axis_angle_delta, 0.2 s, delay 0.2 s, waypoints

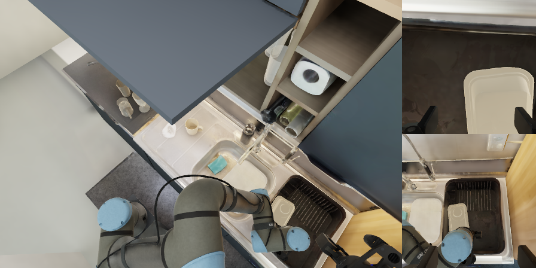R 375 -315 612, 46 2 -89, 0 -100 -1, 88. L 428 -275 120, 15 -1 -99, -4 100 -1, 85. Camera 133 -41 1290, 32 30 -90, 68 -73 0

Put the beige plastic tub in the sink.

left position: 1.1 1.3 1.2; rotation: 0.07 -0.99 0.09 8.1; gripper: 8.5
